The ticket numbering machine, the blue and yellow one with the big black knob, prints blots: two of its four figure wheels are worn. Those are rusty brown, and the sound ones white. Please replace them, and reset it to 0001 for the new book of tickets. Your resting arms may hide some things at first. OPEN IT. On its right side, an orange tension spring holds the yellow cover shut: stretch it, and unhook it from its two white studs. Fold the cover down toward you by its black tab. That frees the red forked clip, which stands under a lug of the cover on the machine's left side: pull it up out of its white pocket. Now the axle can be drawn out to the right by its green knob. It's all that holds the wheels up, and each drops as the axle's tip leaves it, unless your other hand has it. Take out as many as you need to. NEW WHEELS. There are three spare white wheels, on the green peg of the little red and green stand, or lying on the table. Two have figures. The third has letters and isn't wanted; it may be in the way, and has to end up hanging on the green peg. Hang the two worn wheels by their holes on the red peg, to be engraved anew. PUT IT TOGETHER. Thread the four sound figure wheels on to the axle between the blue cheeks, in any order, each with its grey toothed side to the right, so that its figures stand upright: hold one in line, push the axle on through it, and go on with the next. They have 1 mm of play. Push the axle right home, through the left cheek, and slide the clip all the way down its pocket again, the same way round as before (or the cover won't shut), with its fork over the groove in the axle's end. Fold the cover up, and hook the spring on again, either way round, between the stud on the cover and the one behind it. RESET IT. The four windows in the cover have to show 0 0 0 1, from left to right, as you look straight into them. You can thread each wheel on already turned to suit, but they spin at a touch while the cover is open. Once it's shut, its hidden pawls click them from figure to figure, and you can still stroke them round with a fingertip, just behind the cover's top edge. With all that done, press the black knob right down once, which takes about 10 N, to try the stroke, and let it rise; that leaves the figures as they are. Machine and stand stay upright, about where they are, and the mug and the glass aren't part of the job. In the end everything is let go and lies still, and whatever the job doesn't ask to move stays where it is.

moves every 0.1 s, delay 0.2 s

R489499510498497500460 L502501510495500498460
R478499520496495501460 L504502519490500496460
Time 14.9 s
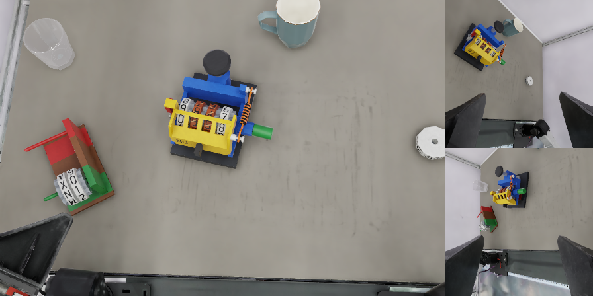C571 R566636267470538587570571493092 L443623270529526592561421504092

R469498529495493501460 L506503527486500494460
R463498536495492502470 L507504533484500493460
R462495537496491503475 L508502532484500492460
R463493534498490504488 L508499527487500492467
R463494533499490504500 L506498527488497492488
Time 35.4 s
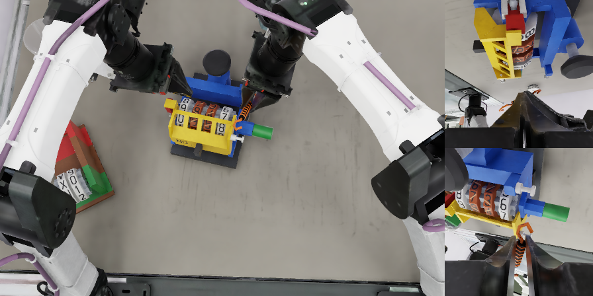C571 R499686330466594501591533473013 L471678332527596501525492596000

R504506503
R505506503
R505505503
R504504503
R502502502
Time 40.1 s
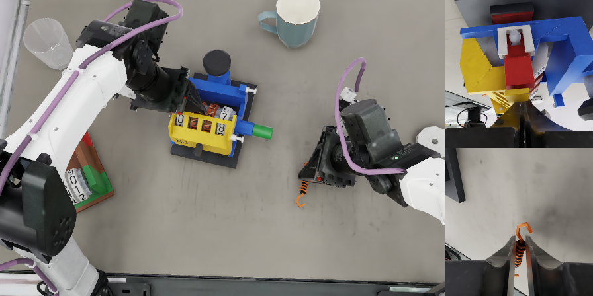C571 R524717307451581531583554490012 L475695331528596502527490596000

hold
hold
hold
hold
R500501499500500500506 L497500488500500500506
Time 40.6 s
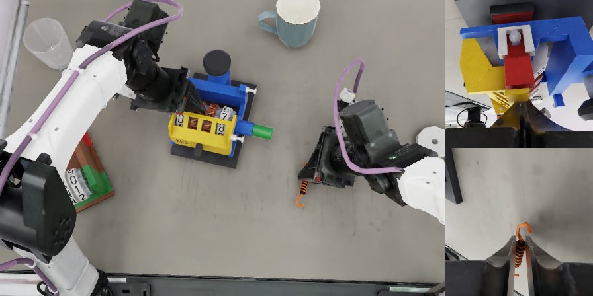C571 R524718307451581531583555490012 L475695331528596502527490596000

L493500475
L490498465
L490496461
L490504460
L490511461497500501500
R500499501500500500514 L491520462497501502500
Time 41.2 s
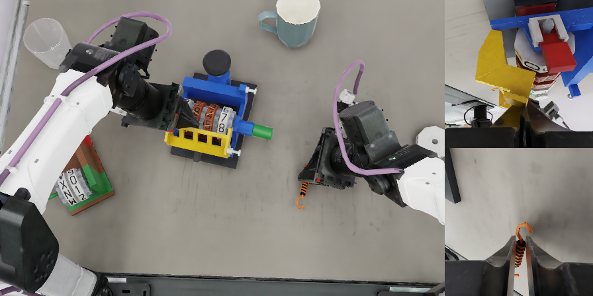C571 R524718306451581531583554490012 L472692321529595506526486596000

R500499501500500500514 L491527461496501502500
R499484501500500500511 L493532469496501503500
R499469502 L497531480
R499461503 L500524490
R495457508507496502514 L502516496
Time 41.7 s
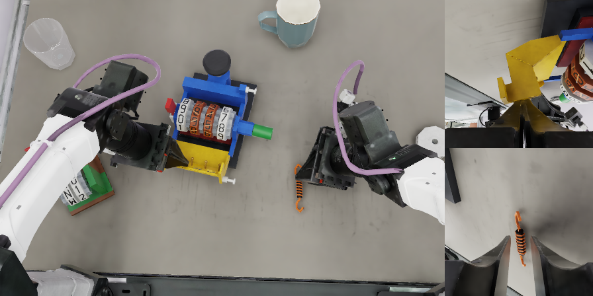C571 R525718306451582529584553489026 L467699306527596501526492596000

R494462509511492502514 L503508501
R496475505513489501510 L503490502
R496481505514487501500 L502474503
R495481507516486502500 L502461503
R493481508518485503500 L501452510501501499540
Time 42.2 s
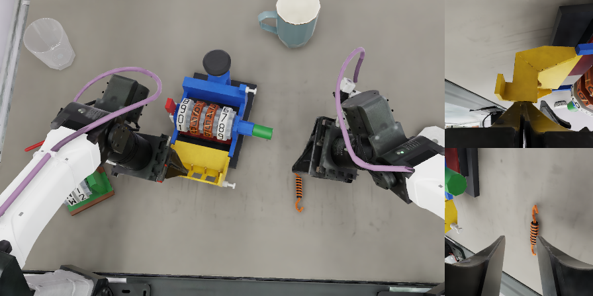C571 R523709308449579533584554499039 L466701304527596501526491596000

R492482508519484504500 L498452511500501500540
R493484507518485504500 L495459510497501501532
R493486505518484504500 L492474520494501502500
R493487506518484504500 L489490530491501503500
R493486506518485504500 L489500537490501503500
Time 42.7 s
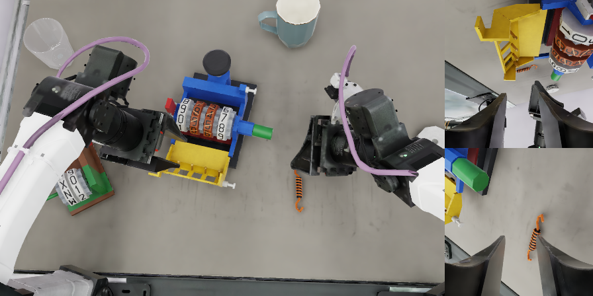C571 R522706310443573538582553521039 L467681310529596507526485595042

R493485507518485504500 L489503540491502502500
R492485507518485504500 L490500540493502501500
R492484508519484504500 L490499541494503501500
R492484508521483505500 L492507535494503501500
R492485509522482505500 L494514528494503501500
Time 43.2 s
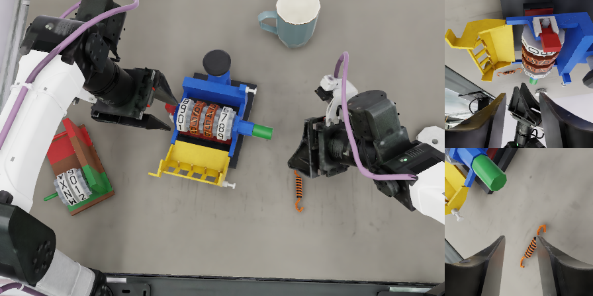C571 R520705312436566539576549542039 L463680327526597501525493597042

R494487508518485504500 L496516516494502500500
R494486509519484504500 L497511509496502500500
R494486510521483504500 L498506505
R493488510523481504500 L500503504
R493490510523480504500 L500503505
